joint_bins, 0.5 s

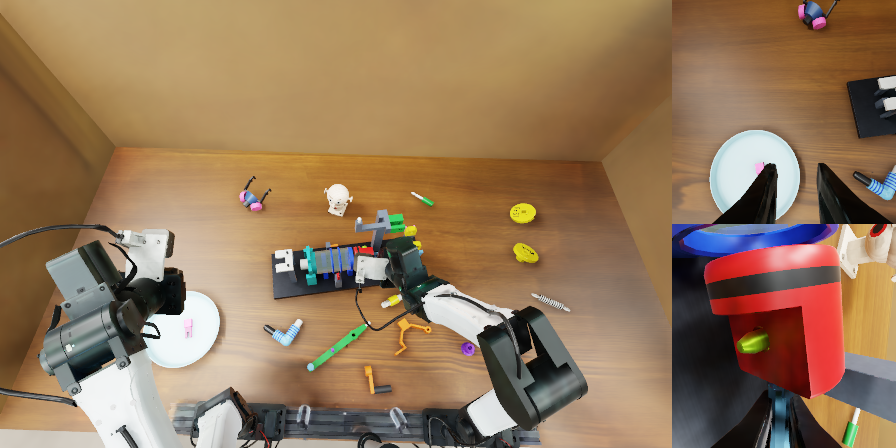R joints 27 98 44 10 6 -70, 385 -71 63, 68 25 -70, 72 -4 69, 11. L joints 34 60 80 -75 16 28, 224 338 312, 63 6 -77, 3 -100 -5, 24. Camera 12 40 895, 49 1 -87, 3 -100 0

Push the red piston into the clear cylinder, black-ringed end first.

128 128 128 128 128 128 0 128 128 128 128 128 128 65
